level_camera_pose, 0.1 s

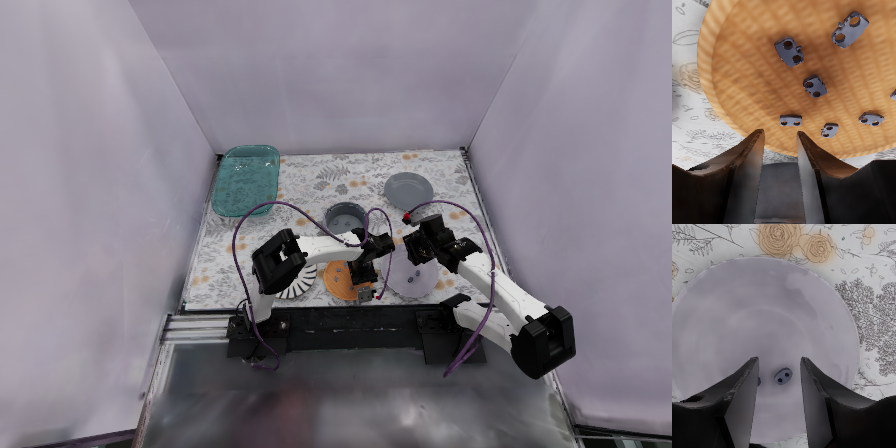R 240 853 391, -26 82 50, 88 -1 48, 33. L 58 907 370, 2 100 1, -98 3 -18, 26. Camera 941, -2 86 51, 100 2 0
R560713348474582550588499548033 L514727343502600501402503482026

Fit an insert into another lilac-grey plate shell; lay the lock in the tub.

R561718342469581549585500553033
